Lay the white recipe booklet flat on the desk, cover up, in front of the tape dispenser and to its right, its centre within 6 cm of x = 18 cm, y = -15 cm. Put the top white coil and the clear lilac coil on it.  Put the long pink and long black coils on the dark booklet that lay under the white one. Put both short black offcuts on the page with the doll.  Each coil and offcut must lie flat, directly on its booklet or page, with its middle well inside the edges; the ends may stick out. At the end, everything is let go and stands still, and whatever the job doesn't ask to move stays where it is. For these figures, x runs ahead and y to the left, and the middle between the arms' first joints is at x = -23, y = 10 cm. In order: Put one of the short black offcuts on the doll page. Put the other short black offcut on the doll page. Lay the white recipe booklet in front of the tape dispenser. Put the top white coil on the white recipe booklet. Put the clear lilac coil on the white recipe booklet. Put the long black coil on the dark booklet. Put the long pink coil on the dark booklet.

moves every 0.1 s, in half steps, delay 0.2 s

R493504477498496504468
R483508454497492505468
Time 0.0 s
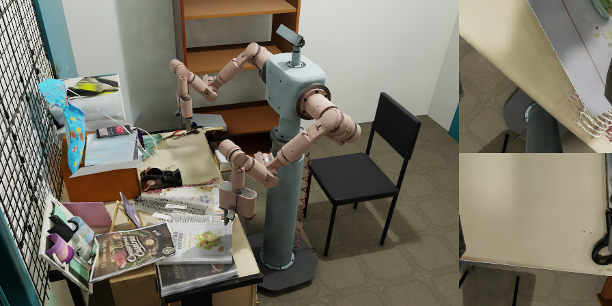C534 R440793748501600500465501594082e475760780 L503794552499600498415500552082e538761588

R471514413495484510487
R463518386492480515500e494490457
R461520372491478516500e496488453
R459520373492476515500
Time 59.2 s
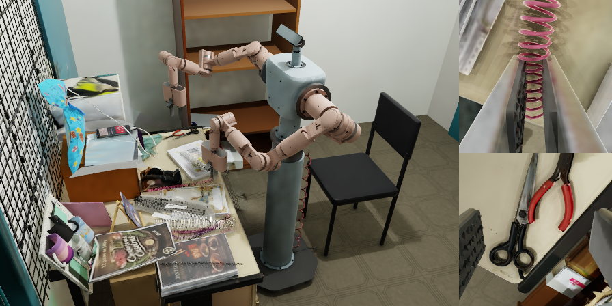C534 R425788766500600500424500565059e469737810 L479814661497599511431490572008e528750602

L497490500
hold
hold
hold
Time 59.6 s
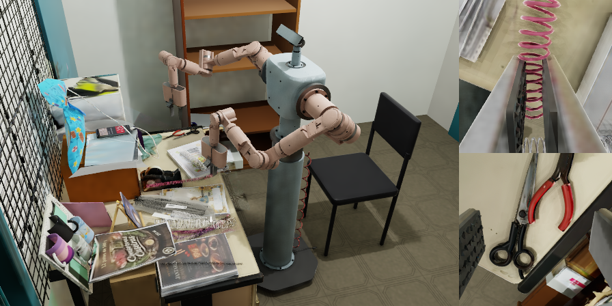C534 R425788766500600500424500565059e469737810 L479809661497599511432489572008e527748599

L507494478
L514488458
L523484423
L529478394499502499494
L531482376499504499494e531538421
L528484373499506501494e537538424
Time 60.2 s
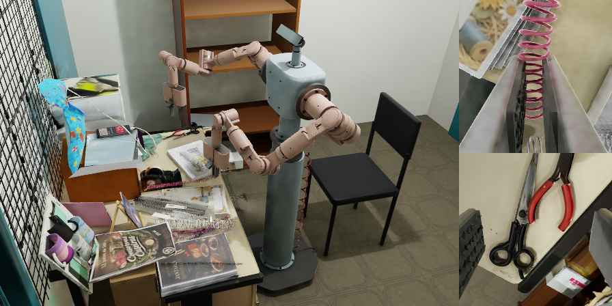C534 R425788766500600500424500565059e469737810 L483806647497599511432490572008e529751591

L530492371499508499494
L530496369499512499494
L527500366499514499494
L526502367496514498494e544512420
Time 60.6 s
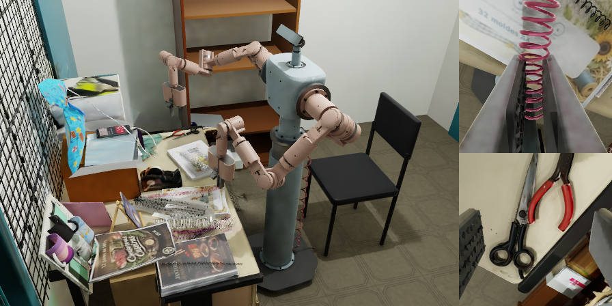C534 R425788766500600500424500565059e469737810 L489803618498599511439490579008e537756571

L526502367496514498494e547510426
L529502370499514499494
L527502366499512499494
L526502367496514498494
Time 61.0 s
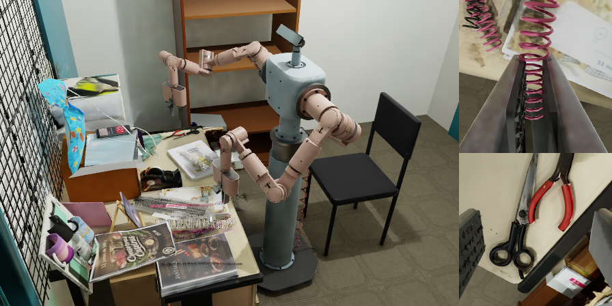C534 R425788766500600500424500565059e469737810 L495803591500600509450492586008e546756553

L526500367496514498494
L527500366499514499494
L527500366499512499494e556484439
L529500370496512498494e551484449
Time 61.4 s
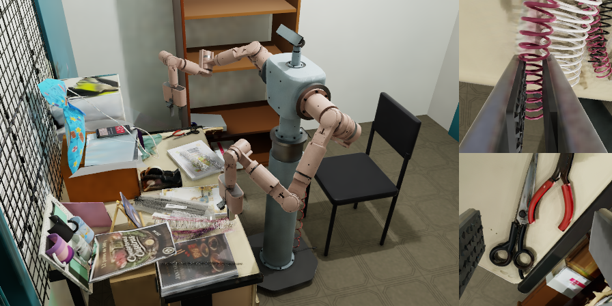C534 R425788766500600500424500565059e469737810 L500803564502600508462493592008e556752538

L521510374499510499494
L513518373499506499494
L505522394
L499524418
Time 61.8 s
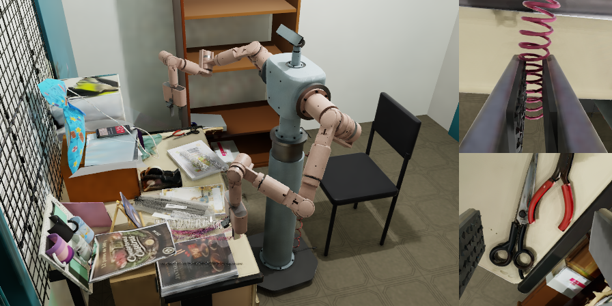C534 R425788766500600500424500565059e469737810 L504806542503600507469495595008e564748529

L498524456
L500524482e505512506
L500514494500500500514e502514509
L501504499500500500514
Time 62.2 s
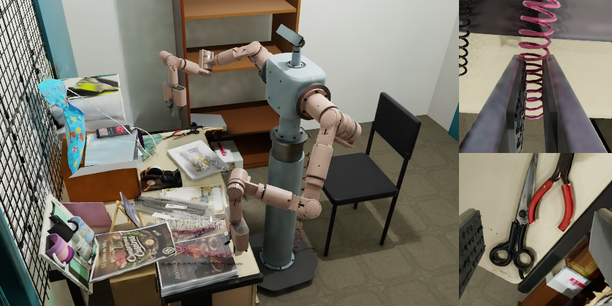C534 R425788766500600500424500565059e469737810 L504810530503600506468495595008e567746526

L500500503500500500506
hold
hold
hold
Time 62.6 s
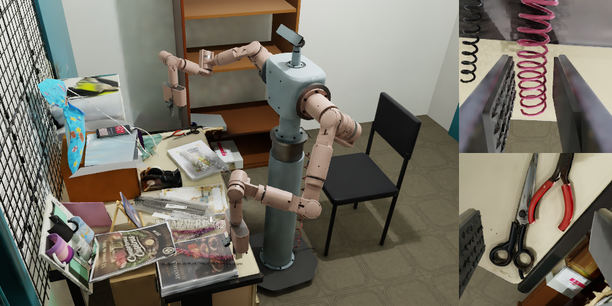C534 R425788766500600500424500565059e469737810 L504811531504600506468495595020e568747526

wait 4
L501478499
L501456499
L518432484500500500540
L534416472500500500540
L534430469499500501516
L527450476
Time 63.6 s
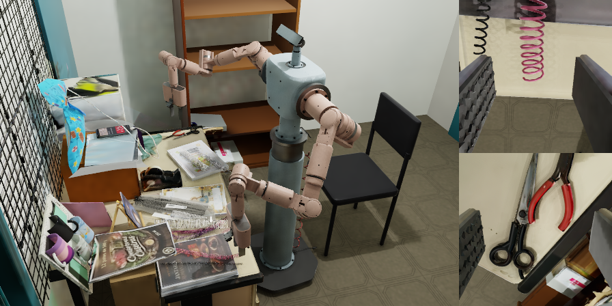C534 R425788766500600500424500565059e469737810 L508797528504600507469495595060e568743523

L513476488
L503494495e497504503
Le495506507
hold
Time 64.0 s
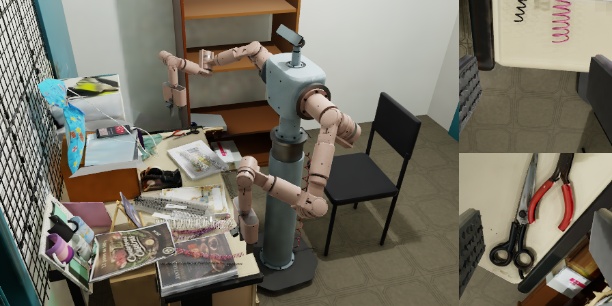C534 R425788766500600500424500565059e469737810 L511792525504600506468496595060e571740521

hold
hold
hold
hold
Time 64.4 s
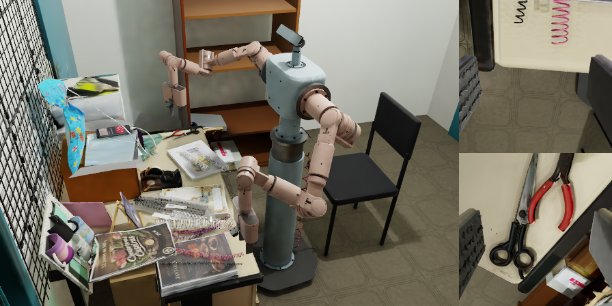C534 R425788766500600500424500565059e469737810 L511792525504600506468496595060e570740521

hold
hold
hold
hold
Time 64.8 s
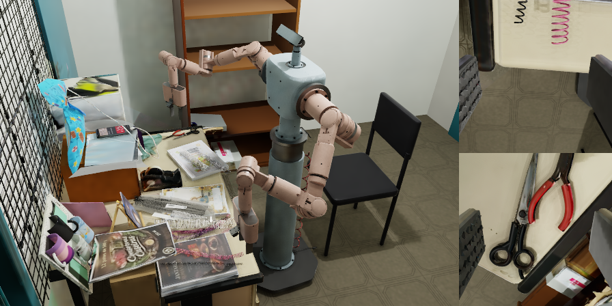C534 R425788766500600500424500565059e469737810 L511792525504600506468495595060e570740521

hold
hold
hold
hold
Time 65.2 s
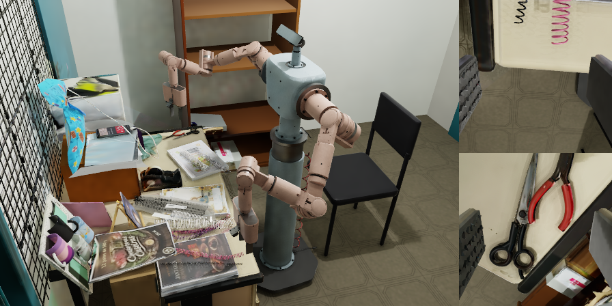C534 R425788766500600500424500565059e469737810 L511792525504600506468495595060e570740521

done
